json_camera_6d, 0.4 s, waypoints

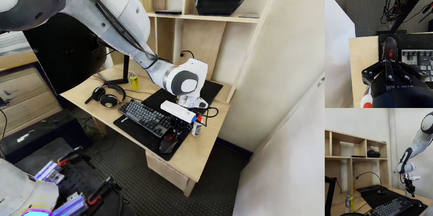R 67 131 614, -19 89 42, -77 -40 49, 0. Camera 555, -1 -76 -65
{"arm": {"position": [0.067, 0.131, 0.614], "rotation": [-0.604, 0.232, -0.762, -0.773, -0.403, 0.490], "gripper": 0.000}}

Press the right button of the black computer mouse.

{"arm": {"position": [0.067, 0.137, 0.615], "rotation": [-0.572, 0.227, -0.788, -0.795, -0.392, 0.464], "gripper": 0.000}}
